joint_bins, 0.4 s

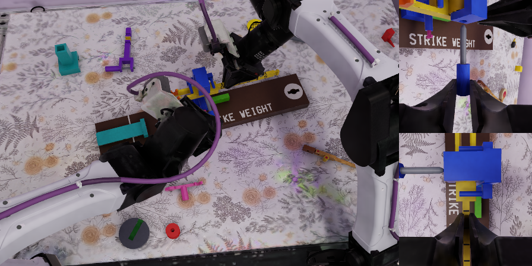R joints 20 122 114 -73 -46 -78, 379 -65 143, -15 71 -69, 98 20 0, 8. L joints -57 85 53 -3 -26 -72, 277 -24 156, 78 -37 -51, 13 -69 71, 15. Camera -47 19 813, 42 -2 -91, -7 -100 -1

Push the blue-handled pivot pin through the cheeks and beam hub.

128 128 128 128 128 128 0 130 129 129 129 130 129 0
